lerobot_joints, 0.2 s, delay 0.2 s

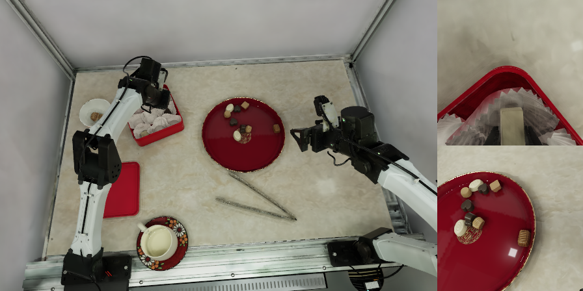R joints 19 74 50 -15 -10 7, 351 -248 183, 66 40 -63, 36 -91 -20, 90. L joints -18 149 133 -50 0 -1, 568 217 36, 39 -12 -91, -29 -96 1, 19. Camera -10 37 927, 40 -2 -92, -6 -100 0
{"right_j1.pos": 18.8, "right_j2.pos": 74.2, "right_j3.pos": 49.6, "right_j4.pos": -15.3, "right_j5.pos": -9.6, "right_j6.pos": 7.2, "right_grip.pos": 100, "left_j1.pos": -18.3, "left_j2.pos": 148.9, "left_j3.pos": 133.1, "left_j4.pos": -50.1, "left_j5.pos": 0.0, "left_j6.pos": -1.3, "left_grip.pos": 21}

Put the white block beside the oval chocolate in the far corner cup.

{"right_j1.pos": 18.8, "right_j2.pos": 74.2, "right_j3.pos": 49.6, "right_j4.pos": -15.3, "right_j5.pos": -9.6, "right_j6.pos": 7.2, "right_grip.pos": 100, "left_j1.pos": -17.8, "left_j2.pos": 148.9, "left_j3.pos": 130.5, "left_j4.pos": -43.7, "left_j5.pos": 0.0, "left_j6.pos": -0.3, "left_grip.pos": 17}
